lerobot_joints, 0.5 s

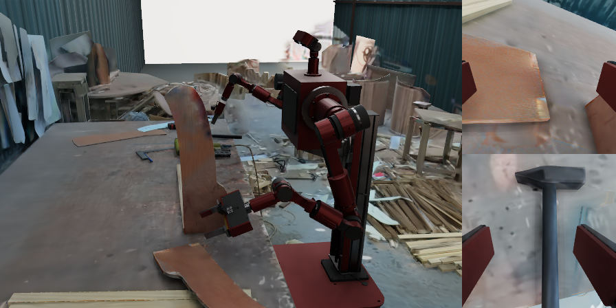R joints 94 -22 -59 -77 63 92 -14, 363 -843 124, 42 -9 -90, -17 -98 1, 62. L joints -69 -95 105 -142 18 53 -25, 467 430 111, 93 0 -36, 12 -95 30, 92. Camera 510 1716 836, -9 -93 -34, -100 10 0
{"right_j1.pos": 93.7, "right_j2.pos": -21.9, "right_j3.pos": -59.0, "right_j4.pos": -77.2, "right_j5.pos": 63.5, "right_j6.pos": 91.5, "right_j7.pos": -14.2, "right_grip.pos": 68, "left_j1.pos": -68.8, "left_j2.pos": -95.3, "left_j3.pos": 104.6, "left_j4.pos": -141.7, "left_j5.pos": 18.4, "left_j6.pos": 52.9, "left_j7.pos": -24.6, "left_grip.pos": 100}

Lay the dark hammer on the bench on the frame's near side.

{"right_j1.pos": 100.0, "right_j2.pos": -18.8, "right_j3.pos": -64.1, "right_j4.pos": -68.6, "right_j5.pos": 63.8, "right_j6.pos": 93.6, "right_j7.pos": -17.9, "right_grip.pos": 65, "left_j1.pos": -69.0, "left_j2.pos": -95.2, "left_j3.pos": 104.6, "left_j4.pos": -142.0, "left_j5.pos": 18.4, "left_j6.pos": 53.3, "left_j7.pos": -24.6, "left_grip.pos": 99}
